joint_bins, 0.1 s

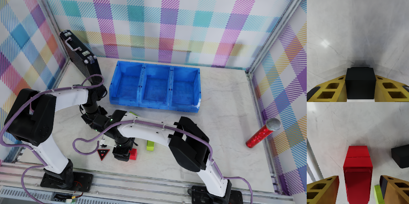R joints 71 124 101 -69 1 -15, 138 79 63, 0 -4 -100, 100 -8 0, 53. L joints -11 98 55 -47 0 -60, 269 248 20, -2 0 -100, 74 -67 -2, 31. Camera -128 -44 833, 57 4 -82, 10 -99 2

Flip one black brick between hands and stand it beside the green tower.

125 117 115 141 124 124 147 131 120 127 128 135 133 64
